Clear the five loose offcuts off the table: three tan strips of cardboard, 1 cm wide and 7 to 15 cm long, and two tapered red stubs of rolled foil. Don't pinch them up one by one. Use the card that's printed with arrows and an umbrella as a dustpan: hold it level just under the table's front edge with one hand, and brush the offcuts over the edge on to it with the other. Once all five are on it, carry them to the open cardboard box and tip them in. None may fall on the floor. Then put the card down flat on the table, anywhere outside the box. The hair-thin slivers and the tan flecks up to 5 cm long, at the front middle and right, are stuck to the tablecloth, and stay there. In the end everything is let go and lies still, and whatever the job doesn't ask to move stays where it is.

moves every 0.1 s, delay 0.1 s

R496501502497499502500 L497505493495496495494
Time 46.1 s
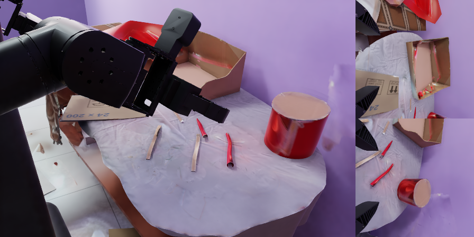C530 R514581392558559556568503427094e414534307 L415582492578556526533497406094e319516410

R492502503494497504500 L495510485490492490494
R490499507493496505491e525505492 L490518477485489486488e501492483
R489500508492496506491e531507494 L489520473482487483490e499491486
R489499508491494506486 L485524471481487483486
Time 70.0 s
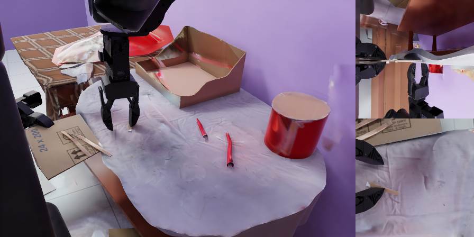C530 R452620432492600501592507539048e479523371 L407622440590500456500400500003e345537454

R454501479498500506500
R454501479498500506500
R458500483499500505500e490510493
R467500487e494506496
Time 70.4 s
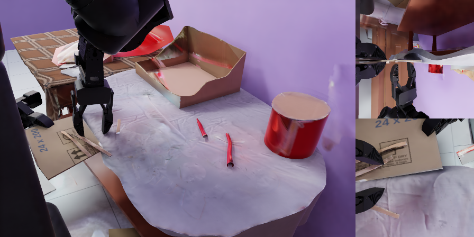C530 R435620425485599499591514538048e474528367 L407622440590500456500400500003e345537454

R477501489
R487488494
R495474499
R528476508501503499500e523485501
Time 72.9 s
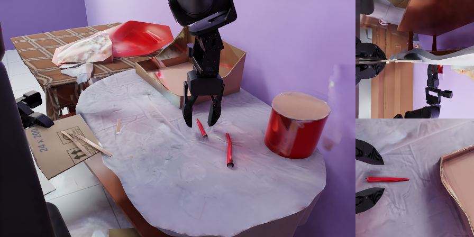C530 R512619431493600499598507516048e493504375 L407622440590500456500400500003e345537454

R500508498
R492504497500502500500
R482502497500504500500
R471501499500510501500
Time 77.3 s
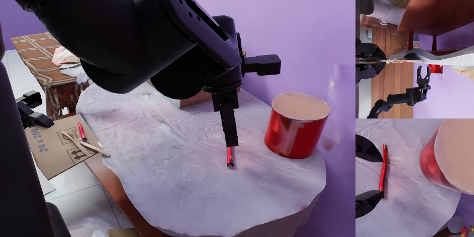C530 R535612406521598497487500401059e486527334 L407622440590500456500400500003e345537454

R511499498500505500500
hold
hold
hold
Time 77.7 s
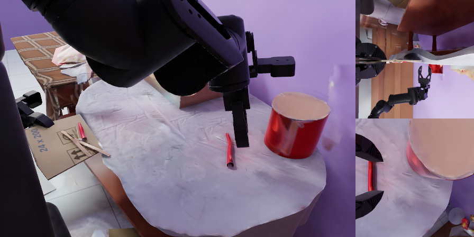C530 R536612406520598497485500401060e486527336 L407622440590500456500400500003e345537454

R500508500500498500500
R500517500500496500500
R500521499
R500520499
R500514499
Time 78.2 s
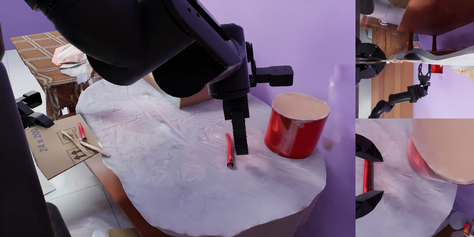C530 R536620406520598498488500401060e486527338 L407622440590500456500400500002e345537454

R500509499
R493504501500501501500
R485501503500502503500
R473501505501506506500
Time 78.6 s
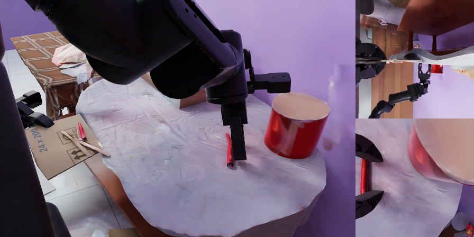C530 R532621406517598497485500401060e484529339 L407622440590500456500400500002e345537454

R468501507502510508500
R465502509502512508500
R466502510502514508500
R465501513503512508500
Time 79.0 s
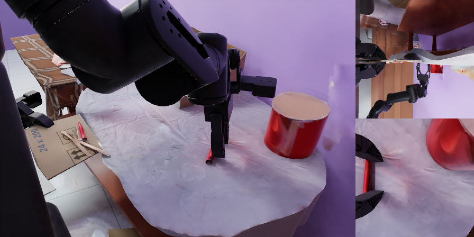C530 R519622410505600498468500405060e478533340 L407622440590500456500400500002e345537454

R467501513503509507500
R468501514502506504500
R468501515501503502500
R468500516
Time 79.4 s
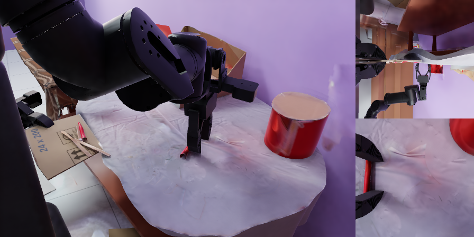C530 R508622416500600500460501408060e473536342 L407622440590500456500400500002e345537454

R468501516500498500500e494503505
R467501515499497500500e496501506
R468500516499496500500
R467500516500496500500
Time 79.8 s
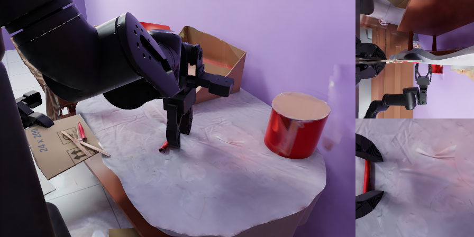C530 R495622422500600500463500407060e470537344 L407622440590500456500400500002e345537454

R467501515500496500500
R466501513500495500500e496501507
R467501513500494500500e499499507
R468500512500492500500
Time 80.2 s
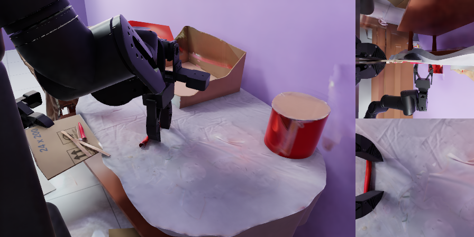C530 R482622428500600500469500405060e466538348 L407622440590500456500400500003e345537454

R468500512500492500500
R466500511500489500500
R464501509500487500500e501498508
R465501507499484500500e506496508
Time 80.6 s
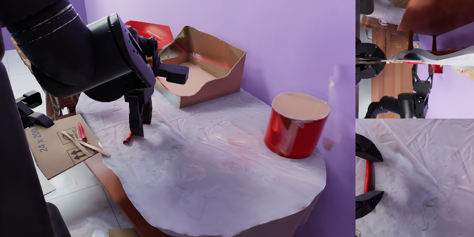C530 R470621432499600501481500402060e465538350 L407622440590500456500400500003e345537454

R500500500500500500500
R500500500500500500500
R507500498
R495500501
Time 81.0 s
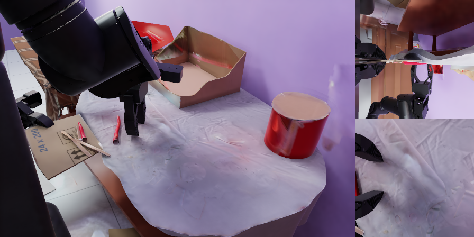C530 R467622433499600500486500401060e467538351 L407622440590500456500400500003e345537454

hold
Re495502499
R499499499500499499500
R496498498500499500500e507497500
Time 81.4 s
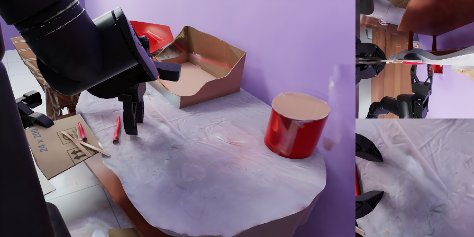C530 R467621433500600500487500401060e467537351 L407622440590500456500400500003e345537454

R492498497500495499500e512495499
R491498497500490498500
R481499496500487499500
R477500496500486500500
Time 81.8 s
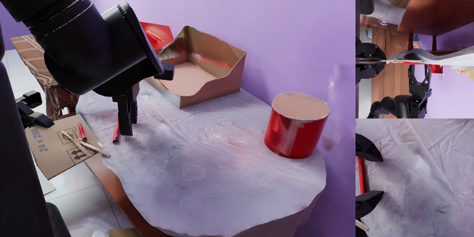C530 R460621431500600500500500400060e469537350 L407622440590500456500400500003e345537454

R475500497500487500500
R476499499500489499500
R475499500500487499500e504497506
R473499501501485500500e506495508
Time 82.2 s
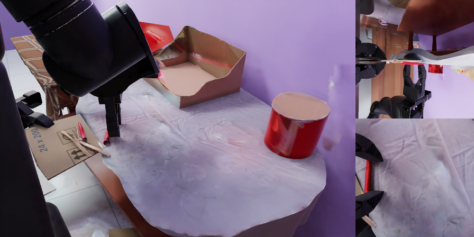C530 R451621430499600499515499401060e469537351 L407622440590500456500400500003e345537454

R478499501501483499500
R478499500500482500500
R478498498501486500500
R480499497501491499500
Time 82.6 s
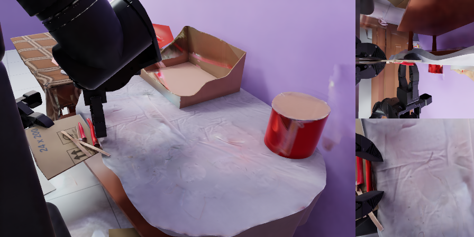C530 R442621429500600500537500407060e471535353 L407622440590500456500400500003e345537454

R488490498500495499500
R496480499e509495500
R510471498503489499500e526487495
R521467494505479497500
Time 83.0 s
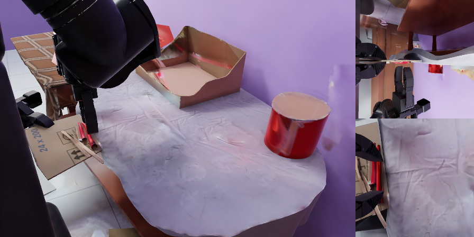C530 R441613427500600501550501413060e477531351 L407622440590500456500400500003e345537454

R525471489507472496500
R524476487508468495500
R525480485507467495500
R525479486507467495500
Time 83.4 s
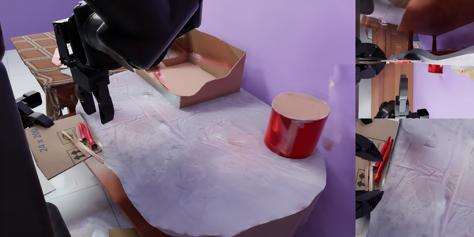C530 R449605421502599510580505440060e490522346 L407622440590500456500400500003e345537454

R526480486507468495500
R524481486507469495500
R520484489506475495500
R516487492505480496500
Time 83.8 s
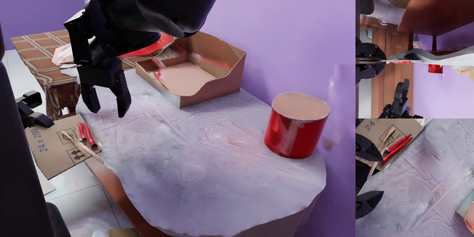C530 R458597415501598521598503483060e501510341 L407622440590500456500400500003e345537454

R509492497503489498500
R505497500501497499500
hold
hold
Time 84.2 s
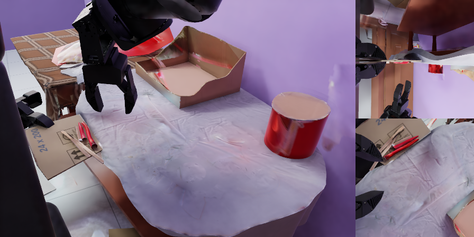C530 R459596414500597522599503488060e503507339 L407622440590500456500400500003e345537454

R502499501
R502499501
R501499502
R501499502
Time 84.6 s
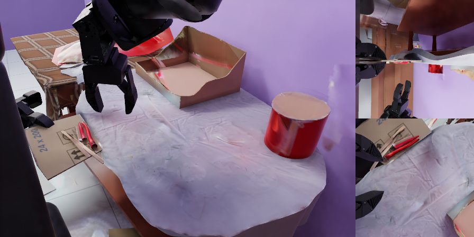C530 R460596415500597522599502489060e503507339 L407622440590500456500400500003e345537454

hold
hold
hold
hold
R502491495503500499500 L499493499501500498498
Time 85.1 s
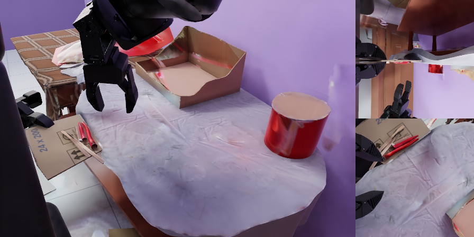C530 R460596415500597523599502489060e504506337 L407622440590500456500400500003e344536454

R505482489506500498500 L497487498502500497498
R508474483510500498500 L501478500502500496498
R509468481512500499500 L503473502502500496498
R508465479512500499500 L507471508500498498498
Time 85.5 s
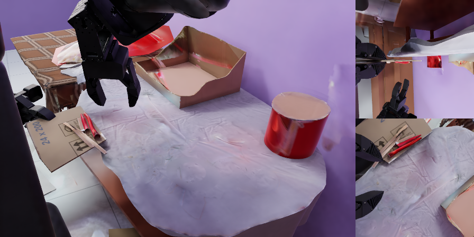C530 R464584408504593537599500489060e504500322 L411612443591496458494400496003e337531457

R508464481512500498500 L514471513498496499498
R506470483510500499500 L519472519498495499498
R505475486508500499500 L520475521498495500498
R503486493505500499500 L521480528498494501498
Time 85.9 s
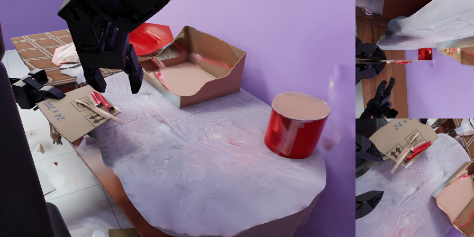C530 R467574402506587548599499489060e502494307 L419601451594493465492400497003e332526461

R501495499 L523485534499493501498
L525491538500493501498e503502502
L527494541500492501498e507506500
L527495544501491501498
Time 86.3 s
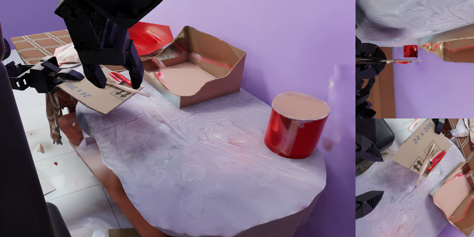C530 R467573401506586550599499490060e501492303 L431595468597493477493400497003e333525464

L526495543501492501498
L526496542500492502498
L526497541501492503498
L524497540502493503498
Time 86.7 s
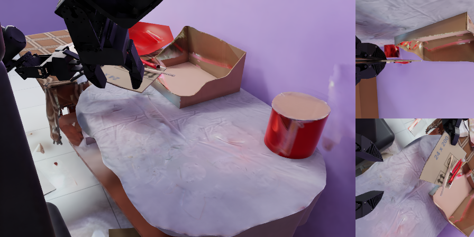C530 R467573401506586550599499490060e501492303 L443592487599495490495400495003e338527466

L522498540501494504498
L521499540501495505498
L520499539502495505498e516505506
L519499539503496506498e517504506
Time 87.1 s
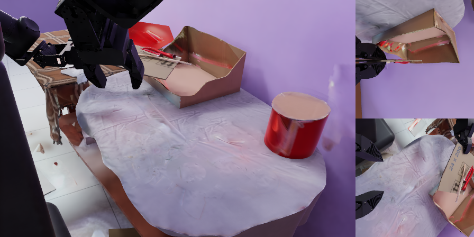C530 R467573401506586550599499490060e501492303 L453590505600501499501400492003e344528470

L518500539503496506498
L520499533505495510498
L522500523506495514498
L519497506507498515498
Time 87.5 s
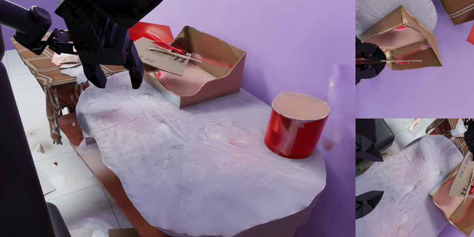C530 R467573401506586550599499490060e501492303 L463589520598518508519403485003e347528473

L515498496507499516498
L513497489507499517498
L513495487507499517498
L514487487507500516498
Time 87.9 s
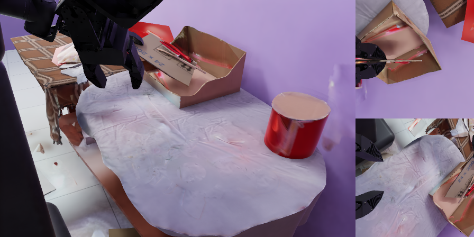C530 R467573401506586550599499490060e501492303 L470586517590540513543413477003e345526474

L514482488507500517498
L515477490508500517498
L516473490507500516498e512502506
L507476496506500513498e509499507
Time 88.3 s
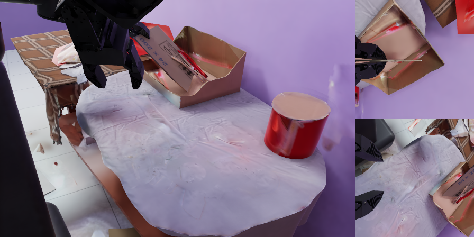C530 R467573401506586550599499489060e501492303 L475578515579559519562427470003e346525476

L498479503505501511498
L485487513504500509498
L479490518503500505498
L477497517502500505498
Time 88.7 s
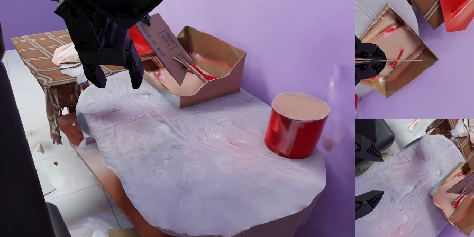C530 R467573401506586550599499490060e501492303 L472569519573565522568435467003e346522480

L479499515502501504498
L487502507501501503498
L493506502
L496508498
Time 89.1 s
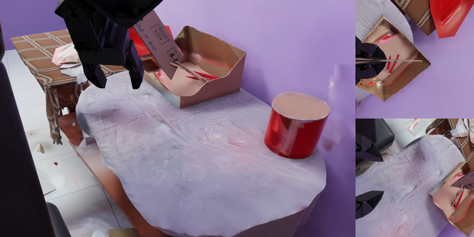C530 R467573401506586550599499490060e501492303 L467567523571566523570437466003e343518482

L496507498
L496507498
L496507498
L497506499
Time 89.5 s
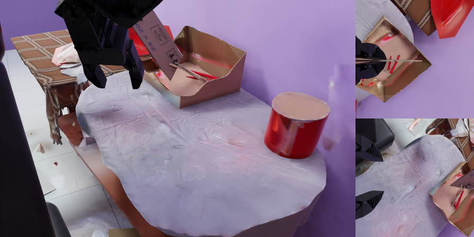C530 R467573401506586550599499490060e501492303 L467568523571567523570438465003e343518482

L498504500
L499502500
hold
hold
